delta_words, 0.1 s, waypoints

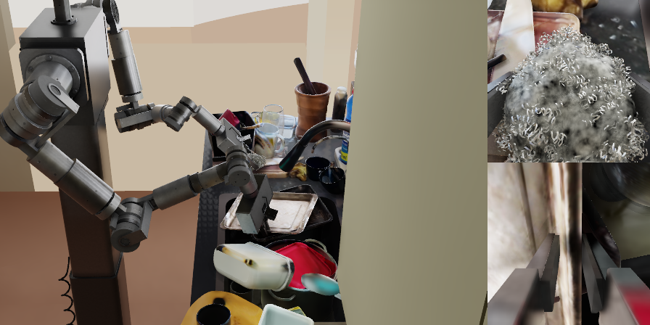R 63 1103 1555, 27 94 21, -32 29 -90, 14. L 32 1063 1895, 69 72 7, 10 0 -99, 67. Camera 1131, 0 49 87, 100 0 0

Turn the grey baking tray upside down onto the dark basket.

R left 1 tipaway 0 close 2 L left 3 up 6 near 3 cw 1 close 3
